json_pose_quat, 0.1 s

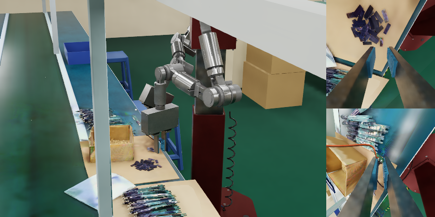R 264 -15 62, 43 22 -87, -70 -53 -48, 8. L 185 306 84, 0 -1 -100, -78 -63 0, 22. Base. Camera 131 1939 845, 2 -94 -34, -100 -3 0
{"right": {"position": [0.264, -0.015, 0.062], "rotation": [0.205, -0.861, 0.441, -0.147], "gripper": 0.008}, "left": {"position": [0.185, 0.306, 0.084], "rotation": [0.003, 0.902, -0.432, 0.004], "gripper": 0.022}, "base": [0.000, 0.000, 0.000]}

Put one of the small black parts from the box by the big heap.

{"right": {"rotation": [0.206, -0.861, 0.441, -0.147], "gripper": 0.002}, "left": {"position": [0.188, 0.305, 0.083], "rotation": [-0.001, 0.894, -0.447, 0.002]}}
